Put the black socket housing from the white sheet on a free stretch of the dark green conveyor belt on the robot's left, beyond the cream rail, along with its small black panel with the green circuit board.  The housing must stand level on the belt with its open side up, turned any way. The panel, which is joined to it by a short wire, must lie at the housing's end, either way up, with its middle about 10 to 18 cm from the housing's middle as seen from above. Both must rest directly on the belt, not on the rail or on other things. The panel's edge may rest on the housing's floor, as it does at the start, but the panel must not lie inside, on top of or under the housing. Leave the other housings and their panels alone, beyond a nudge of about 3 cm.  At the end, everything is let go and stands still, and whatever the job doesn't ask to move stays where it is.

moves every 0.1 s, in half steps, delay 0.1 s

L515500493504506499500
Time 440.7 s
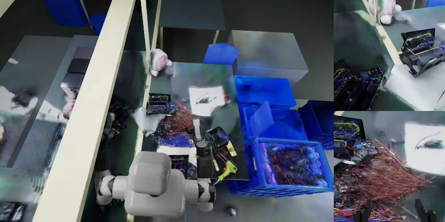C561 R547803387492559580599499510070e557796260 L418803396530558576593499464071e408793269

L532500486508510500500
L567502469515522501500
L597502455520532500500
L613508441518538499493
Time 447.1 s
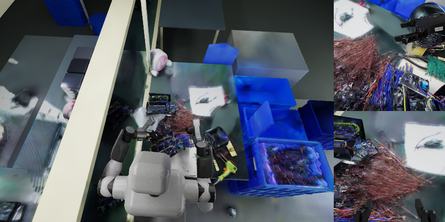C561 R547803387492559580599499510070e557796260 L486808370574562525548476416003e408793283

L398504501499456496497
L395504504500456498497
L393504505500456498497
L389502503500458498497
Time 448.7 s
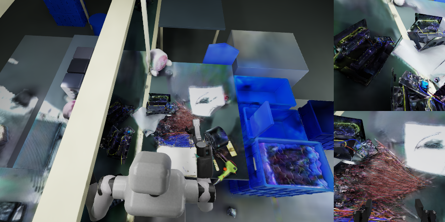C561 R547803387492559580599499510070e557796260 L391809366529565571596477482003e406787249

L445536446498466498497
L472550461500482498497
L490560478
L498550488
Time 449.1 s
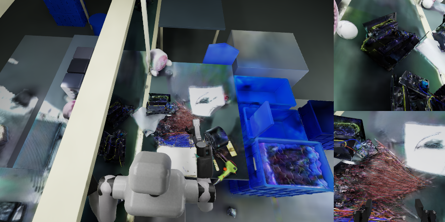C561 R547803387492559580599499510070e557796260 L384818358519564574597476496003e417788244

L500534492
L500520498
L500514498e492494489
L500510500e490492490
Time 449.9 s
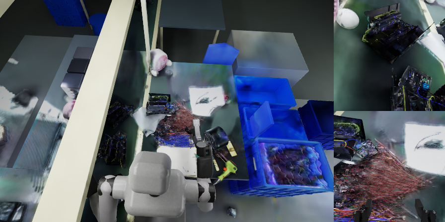C561 R547803387492559580599499510070e557796260 L384824357519565574597476497003e418787241

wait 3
L500506500
L500510500
L500512500
L500500500
L500500500500500500497
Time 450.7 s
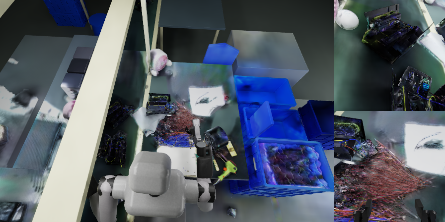C561 R547803387492559580599499510070e557796260 L384824357519564574597476496003e418787241

hold
hold
L500502498500500500529
L500500498500500500529
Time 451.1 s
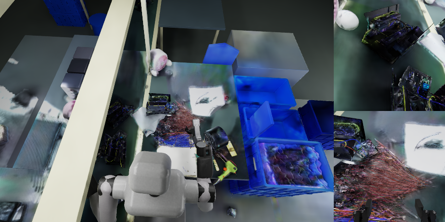C561 R547803387492559580599499510070e557796260 L384824358519564574597476496009e417787241

L493480495498500500522
L488460492498500500505
L479434488
L477422478
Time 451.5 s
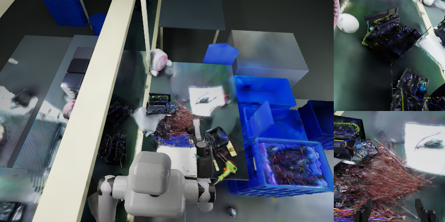C561 R547803387492559580599499510070e557796260 L382817356520564574597475496030e415786241

L483450485
L491484496
hold
hold
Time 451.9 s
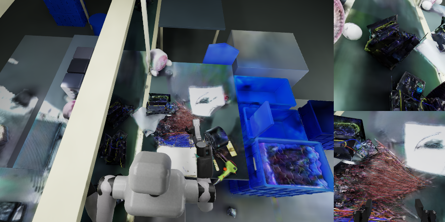C561 R547803387492559580599499510070e557796260 L380810354519564574597476496030e413785240

hold
hold
hold
hold
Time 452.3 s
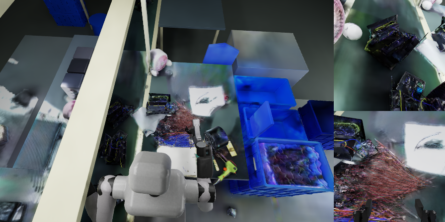C561 R547803387492559580599499510070e557796260 L380810354519564574597476496030e413785240

hold
hold
hold
hold
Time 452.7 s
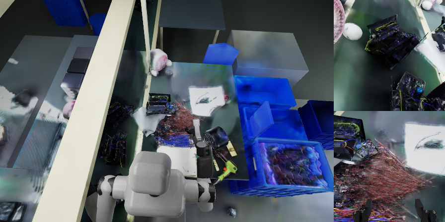C561 R547803387492559580599499510070e557796260 L380810354519565574597476496030e413785240

hold
hold
hold
hold
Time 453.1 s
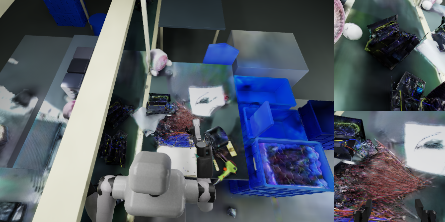C561 R547803387492559580599499510070e557796260 L380810354519565574597476496030e413785240

done
